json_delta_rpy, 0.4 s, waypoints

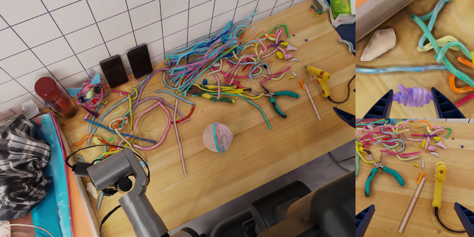R 240 -317 144, 79 21 -57, 23 -97 -3, 102. L 366 512 44, 13 22 -97, 86 -51 0, 48. Camera 161 357 1073, 28 -13 -95, -43 -90 0

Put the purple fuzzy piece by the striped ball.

{"left": {"position": {"x": -15.4, "y": -69.7, "z": 29.7}, "rotation": {"roll": 0.9, "pitch": -1.3, "yaw": -25.4}, "grip": 0.05}}
